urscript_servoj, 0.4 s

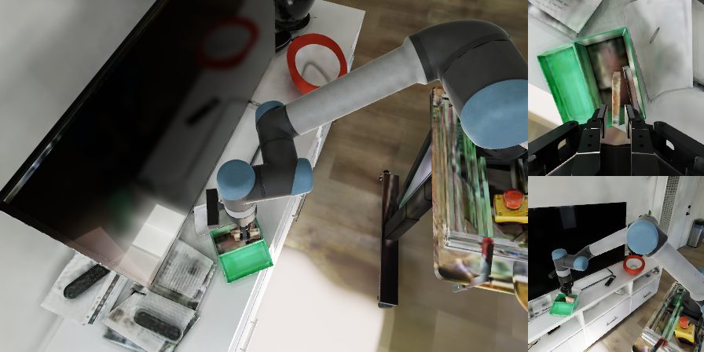R joints -167 -37 68 -120 -90 3, 727 301 323, 0 0 -100, 17 -98 -1, 21. Camera 644 595 1215, 4 -45 -89, -100 -6 -2
servoj([-2.9210, -0.6479, 1.1782, -2.0974, -1.5665, 0.0465])
rq_move(191)

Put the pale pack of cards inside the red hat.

servoj([-2.9200, -0.6380, 1.1795, -2.1061, -1.5652, 0.0478])
rq_move(192)
